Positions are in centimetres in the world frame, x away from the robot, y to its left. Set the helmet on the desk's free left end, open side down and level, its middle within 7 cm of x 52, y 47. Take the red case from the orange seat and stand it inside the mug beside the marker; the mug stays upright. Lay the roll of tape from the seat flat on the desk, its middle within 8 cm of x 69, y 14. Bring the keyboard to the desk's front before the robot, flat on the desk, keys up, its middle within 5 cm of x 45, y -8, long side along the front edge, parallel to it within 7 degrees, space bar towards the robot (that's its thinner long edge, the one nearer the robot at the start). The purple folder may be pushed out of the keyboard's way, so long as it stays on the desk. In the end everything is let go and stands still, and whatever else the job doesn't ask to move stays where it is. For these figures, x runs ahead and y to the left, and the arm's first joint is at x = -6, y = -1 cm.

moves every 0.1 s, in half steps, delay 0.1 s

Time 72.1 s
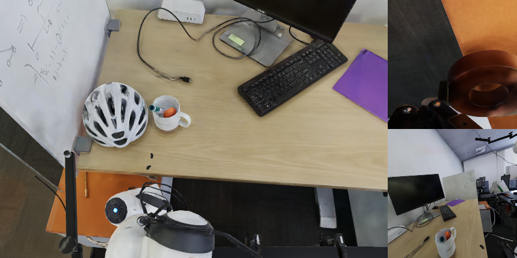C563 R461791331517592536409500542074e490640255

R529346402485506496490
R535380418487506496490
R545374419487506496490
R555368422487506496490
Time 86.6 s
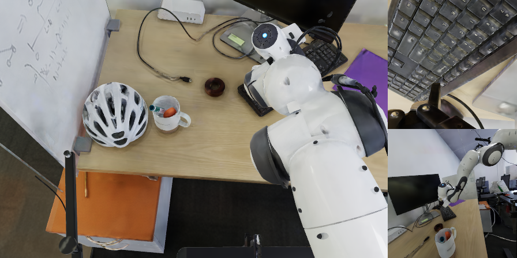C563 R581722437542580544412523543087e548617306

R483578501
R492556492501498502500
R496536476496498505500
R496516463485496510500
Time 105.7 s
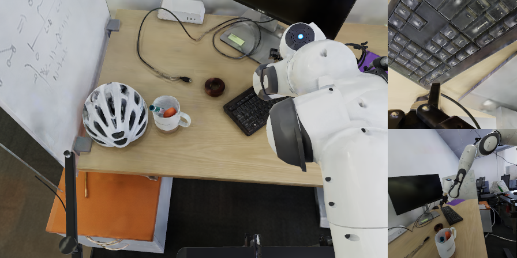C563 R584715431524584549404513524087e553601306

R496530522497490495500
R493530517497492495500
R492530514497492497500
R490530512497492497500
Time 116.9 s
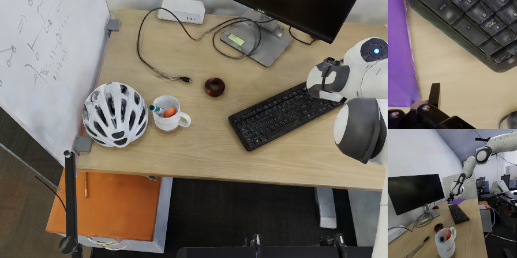C563 R630722425521585548407502537087e583609304

R508502523513492499500
R506500522513492497500
R502500521511492497500
R497500520509492496500
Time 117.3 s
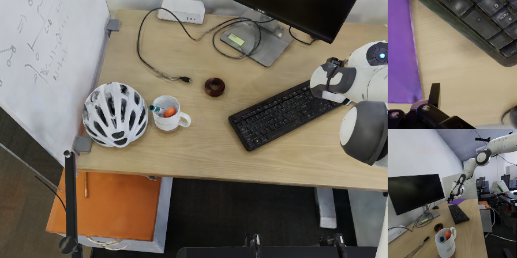C563 R633723426520583552407500537087e586612304

R491500516507492498500
R490500514507492498500
R490498512505492497500
R490498512505492497500
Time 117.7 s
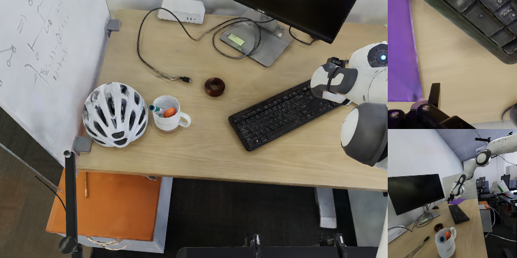C563 R633723427520582553407499536087e587614303

R492500508503494497500
R495500505
hold
hold
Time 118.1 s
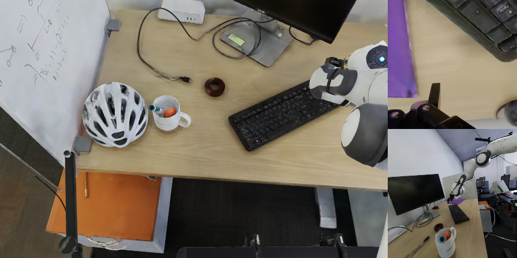C563 R632723428519581555406500534087e587614303

hold
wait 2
R486510515502500501500
R471520531
R462532539502498499500
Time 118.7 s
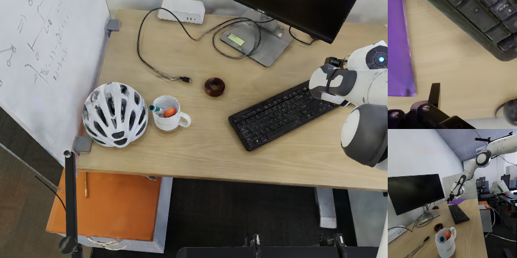C563 R632723429519581556406500533087e587616303

R460542541
R471548531
R484546520
R494544513
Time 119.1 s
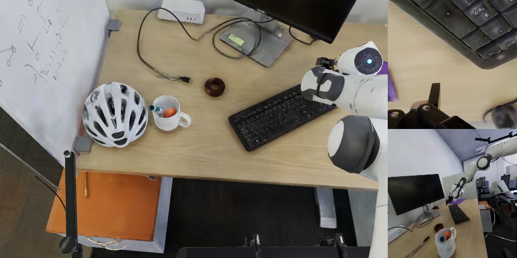C563 R627728433518580557405500531087e585625303

R497542510
R498542508
R496542507
R493530509
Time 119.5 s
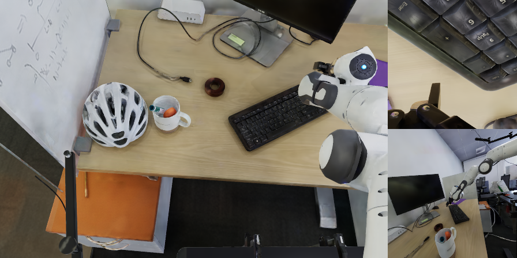C563 R627734434519580557405500531087e584634301

R493518509
R490508497497504503500
R487502486493504504500
R485500473488506505500
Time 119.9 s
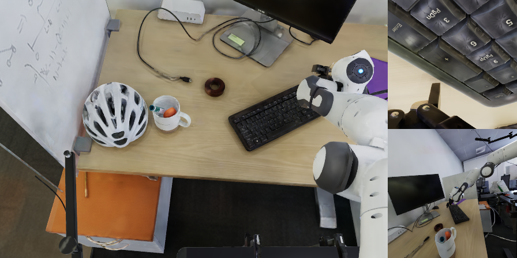C563 R627737434519580557405500531087e584641299

R484500460483506508500
R483498448479510509500
R482494439476512510500
R482496422472516511500
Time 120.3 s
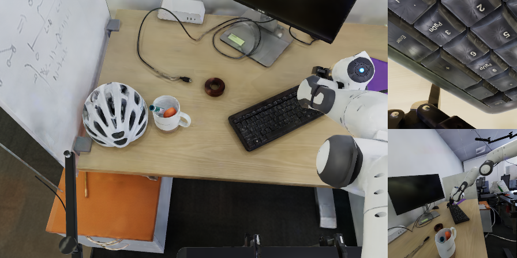C563 R627738432518582555405500531087e584637300

R484498408470518512500
R487500397468520512500
R490502387465522513500
R490502381465524513500
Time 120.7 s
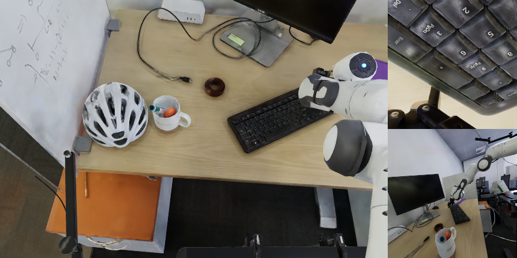C563 R626738425517587547407499536087e584625303

R489504376465524513500
R489502375467526514500
R490504373467526514500
R490504371469526514500
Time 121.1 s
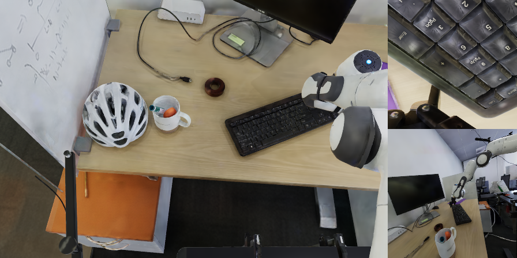C563 R626738416517591537410499543087e583615304

R489504368469526514500
R491504369471528515500
R492504367473528513500
R492502367473528513500
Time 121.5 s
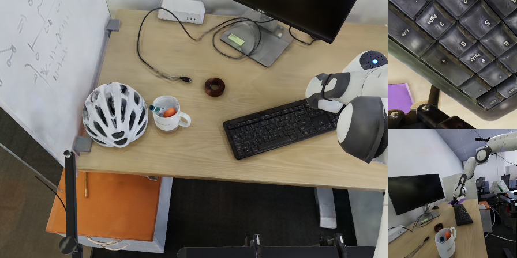C563 R627738406515595528413499550087e583607304

R492502365476528512500
R494502365476528512500
R494500365476528512500
R497498368478530512500
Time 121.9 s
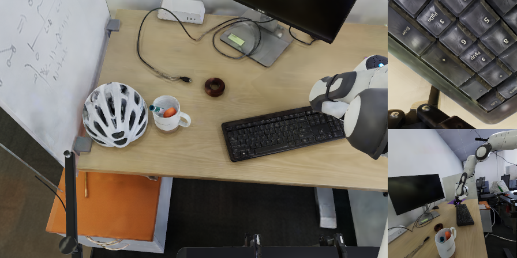C563 R628739395513597521418499557087e584601304

R499494371480530511500
R501492371482530512500
R500492375485528510500
R499490394487524509500
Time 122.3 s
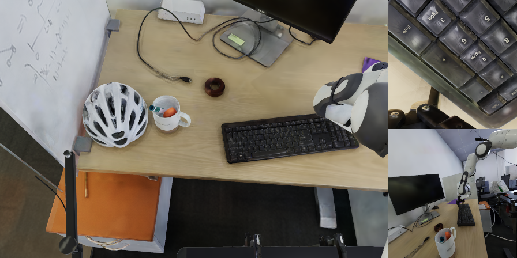C563 R629740384512598515424499565087e584596303

R498488402490522507500
R500486413490522507500
R500484419492520506500
R499484429492518506500
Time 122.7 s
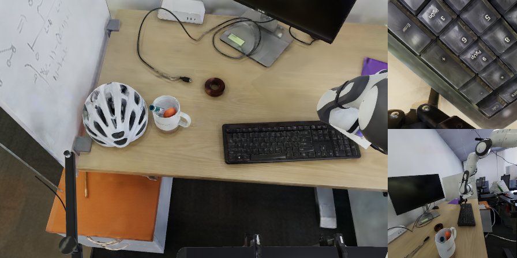C563 R630741376511599511428500569087e585593302

R497484435493518504500
R498484439495516505500
R498484439495516505500
R501484438495516505500
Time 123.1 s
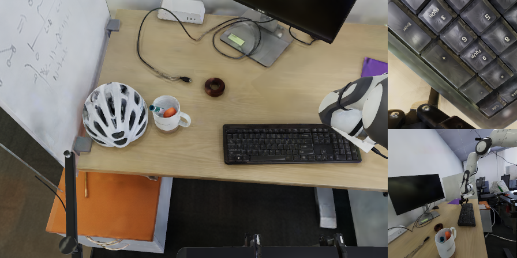C563 R630741372510599510430500571087e586592301

R500484440495516505500
R497484443495514505500
R496482449495514503500
R494482455497512503500
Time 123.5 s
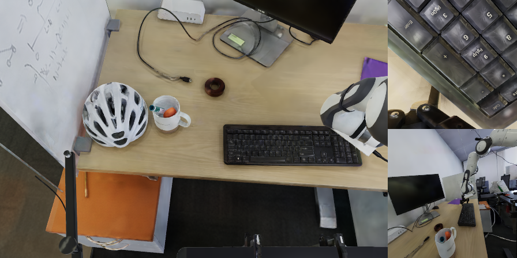C563 R631741369510599509431500573087e586591301

R495482459497512503500
R494484461497512503500
R494484461497512503500
R494484461497512503500
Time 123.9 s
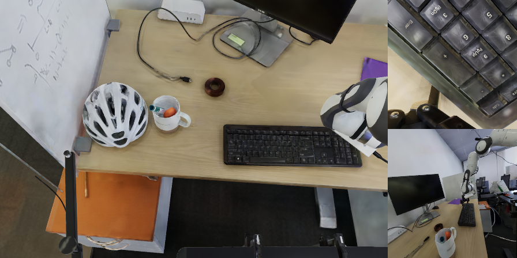C563 R631741368510599509432500573087e586590300

R495484465495510503500
R495488472496506501500
R495492480
R495498488
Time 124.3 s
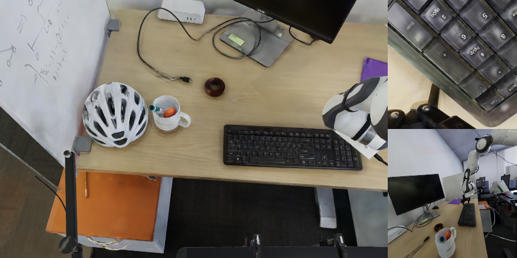C563 R631739365509599508435500576087e586587300

R495502495
R496504499
R498506501
R497506503
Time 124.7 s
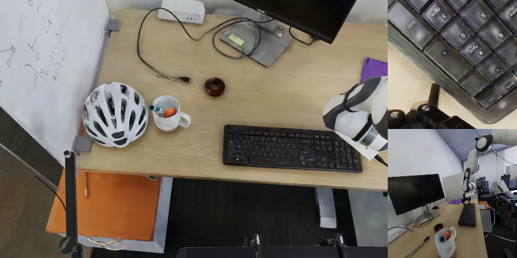C563 R630738363509599507436500576087e585586299

R498506501
R499506502
R499506502
R499506502
R499506502
R499506502
R504494507
R511482513
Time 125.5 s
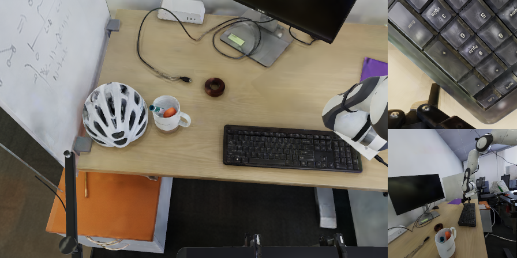C563 R630738363510599507435501576087e585586299

R511452513
R511422513
R511378513
R509346507
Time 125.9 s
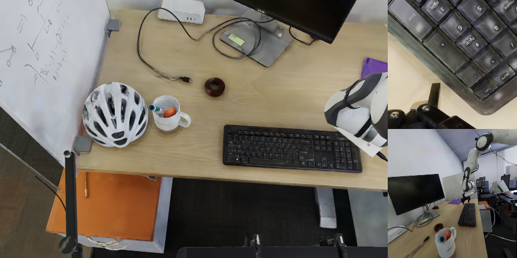C563 R631734365509599506435501576087e584583298

R505326497
R501320490
R499320483
R497324481
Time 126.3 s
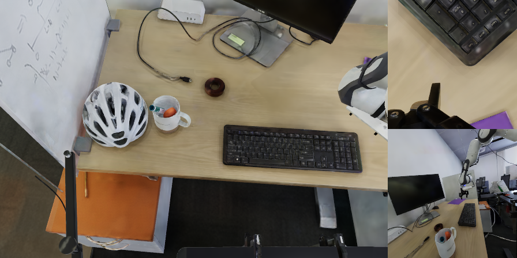C563 R632713368508599507436500576087e580570293

R500374479
R502422480
R503464480
R509486484
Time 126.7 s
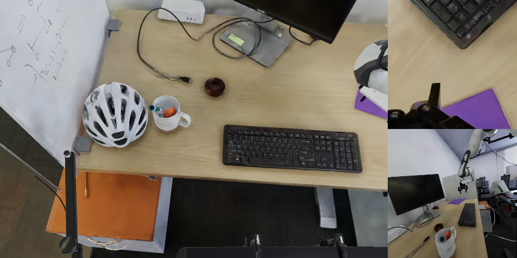C563 R631695367507600507436499577087e577558285

R511492489
R511488497
R510486503
R507486506
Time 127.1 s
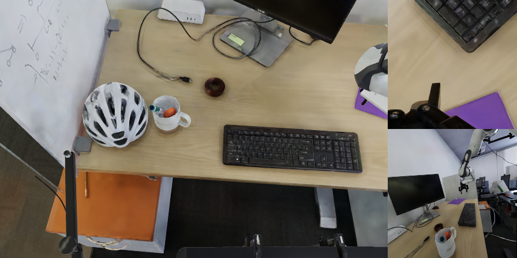C563 R631695365508600505435501576087e577557284

R503492503
R501496502
hold
hold
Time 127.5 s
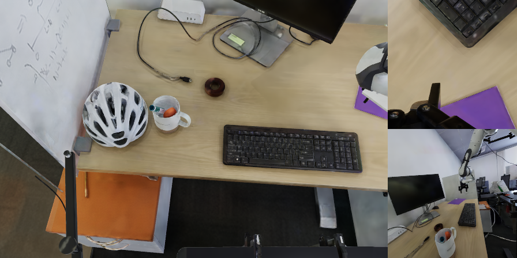C563 R632694365509599507435501576087e577556283

hold
hold
hold
hold
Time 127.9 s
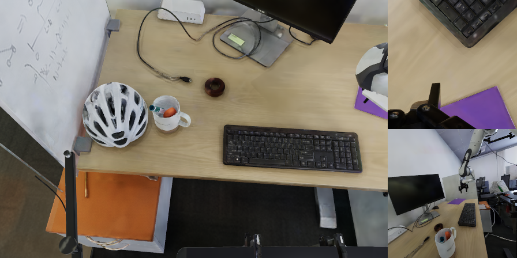C563 R632694365509599507435501576087e577556283

hold
hold
hold
hold
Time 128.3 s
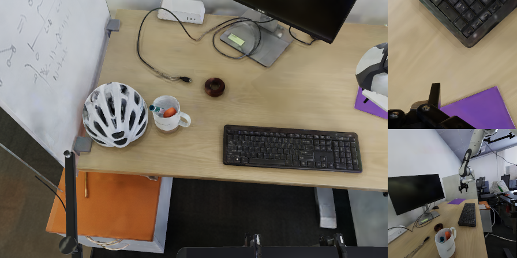C563 R632694365509599507435501576087e577556283

hold
hold
hold
hold
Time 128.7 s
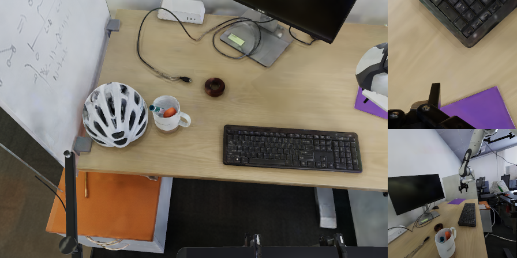C563 R632694365509599507435501576087e577556283

done
